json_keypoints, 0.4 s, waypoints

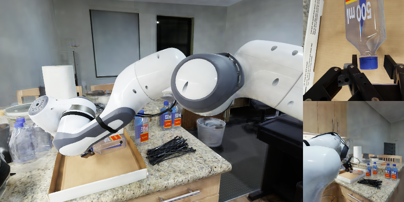R 737 382 44, 48 -41 -78, -87 -6 -50, 48. Camera 10 431 438, 87 -43 -25, -44 -90 -1
{"arm": {"points": [680.2, 431.1, 137.4, 766.5, 384.1, 60.6, 708.1, 380.4, 27.0]}}

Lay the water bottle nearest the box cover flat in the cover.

{"arm": {"points": [657.0, 425.6, 223.4, 745.1, 379.6, 148.0, 688.3, 382.8, 110.5]}}
